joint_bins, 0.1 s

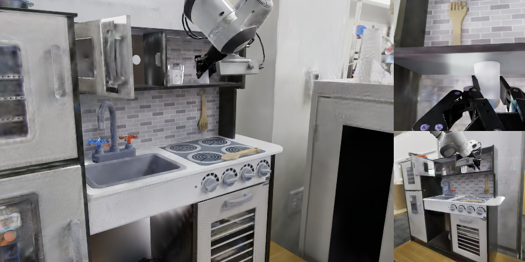R joints 9 39 -17 -85 69 174 -61, 861 -136 238, 83 -8 -55, 10 100 0, 32. Camera -2 473 273, 81 -55 -21, -56 -83 0

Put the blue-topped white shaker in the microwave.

131 122 127 121 127 129 129 0
